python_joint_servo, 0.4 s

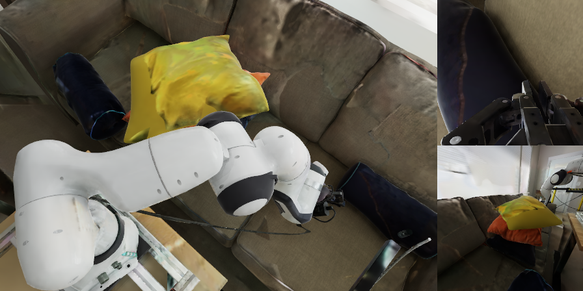R joints -28 84 -4 -69 -131 147 69, 611 -425 233, 41 -72 -56, -28 48 -83, 15. Camera 87 -297 1316, 33 30 -89, 67 -75 0
arm.servo_j([-0.482, 1.457, -0.062, -1.202, -2.286, 2.565, 1.212])
arm.gripper.move(0.015)

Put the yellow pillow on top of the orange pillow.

arm.servo_j([-0.439, 1.122, -0.099, -1.665, -2.390, 2.473, 1.391])
arm.gripper.move(0.073)
